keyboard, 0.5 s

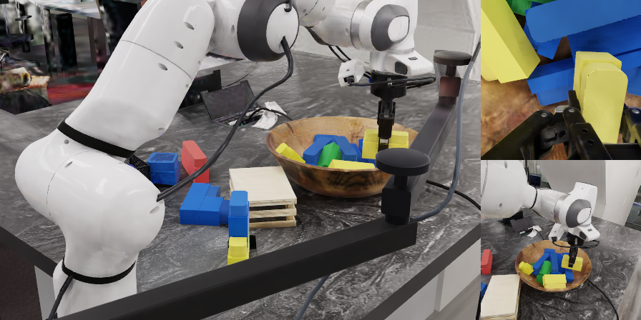R 307 476 1271, -1 100 -1, 22 1 97, 32. Camera 558, 0 37 93, 100 1 0

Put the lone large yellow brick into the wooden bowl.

> d2 f13 w1 x32
